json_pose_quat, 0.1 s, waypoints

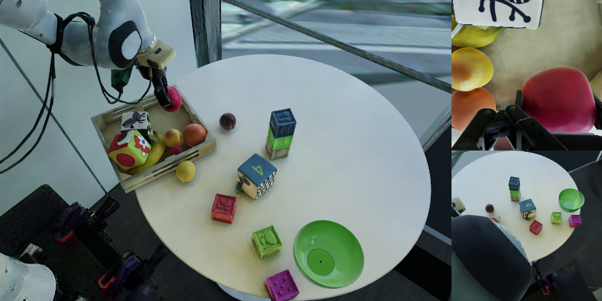R 604 127 96, 14 -12 -98, 63 78 0, 68. Camera 191 -442 758, 46 37 -81, 63 -77 0
{"arm": {"position": [0.604, 0.127, 0.096], "rotation": [0.087, 0.330, 0.939, -0.033], "gripper": 0.068}}

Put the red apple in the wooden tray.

{"arm": {"position": [0.602, 0.125, 0.071], "rotation": [0.088, 0.330, 0.939, -0.032], "gripper": 0.028}}
